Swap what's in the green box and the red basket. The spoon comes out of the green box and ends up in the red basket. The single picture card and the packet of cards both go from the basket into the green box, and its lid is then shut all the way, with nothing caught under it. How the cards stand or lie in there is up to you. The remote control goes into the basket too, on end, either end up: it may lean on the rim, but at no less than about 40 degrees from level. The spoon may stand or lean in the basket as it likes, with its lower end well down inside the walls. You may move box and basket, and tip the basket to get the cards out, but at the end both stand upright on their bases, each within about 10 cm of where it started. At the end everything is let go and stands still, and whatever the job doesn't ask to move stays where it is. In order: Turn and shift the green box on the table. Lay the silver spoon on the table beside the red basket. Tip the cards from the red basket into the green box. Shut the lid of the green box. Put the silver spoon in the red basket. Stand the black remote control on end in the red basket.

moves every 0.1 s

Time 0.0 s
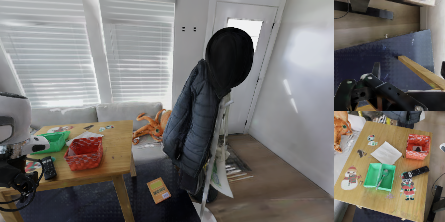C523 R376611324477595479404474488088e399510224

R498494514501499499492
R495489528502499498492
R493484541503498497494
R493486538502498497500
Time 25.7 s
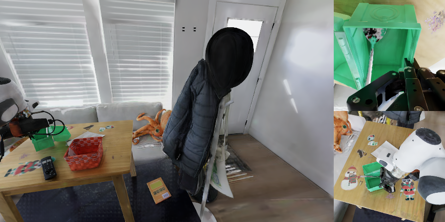C523 R328603400471590531431503428003e386507275

R494506487
R496505492
R497505495
R497507497501503499497
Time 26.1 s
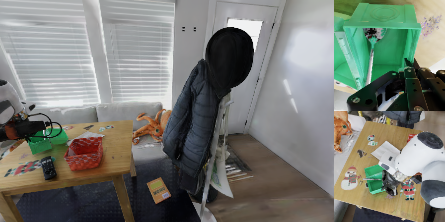C523 R327605397471591530431502428003e386507274

R497508498501503499497
R497508499502503499497
R498506501502502499497
R498504502502502499497
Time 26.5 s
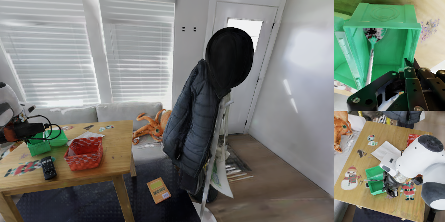C523 R326606395471591530431502428003e386507274

R499502503502502499497
R498501503502502499497
R498501503502502499497
R498502503502502499497
R499502503
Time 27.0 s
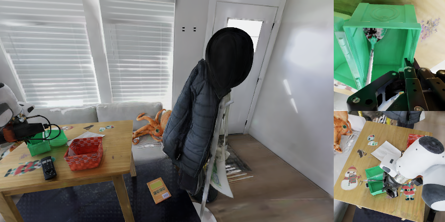C523 R326606396472591531430503428003e386507274

R500502502
R501502502
R501501502
R501501502
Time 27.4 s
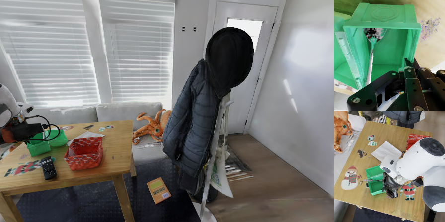C523 R326607396473591532430504429003e386507274

R501501502
hold
hold
hold
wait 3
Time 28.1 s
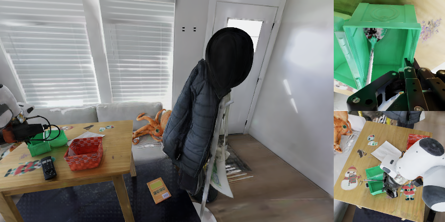C523 R326607396473591532429504429003e386507274

hold
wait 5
R499499501500500500529
R500500501500500500529
R500500500500500500527
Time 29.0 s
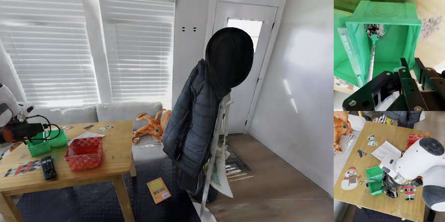C523 R326606397472590533429504429020e386507274

R500502499499500500517
R500503499499500500508
R500503499
R500502499
